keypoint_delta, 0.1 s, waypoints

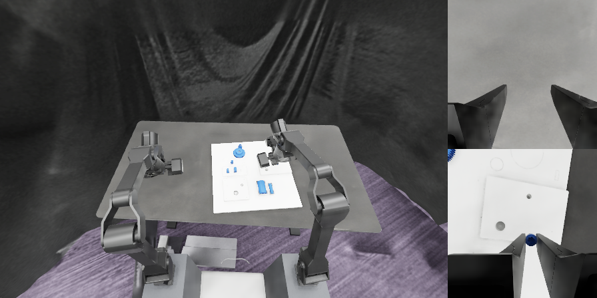R 227 746 518, 8 95 30, 97 -14 20, 9. L -272 725 450, -4 94 33, 99 0 12, 50. Camera 844, -2 78 62, 100 2 0

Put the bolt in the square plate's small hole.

R419520470510500498494500502 L500500500504500500495499500
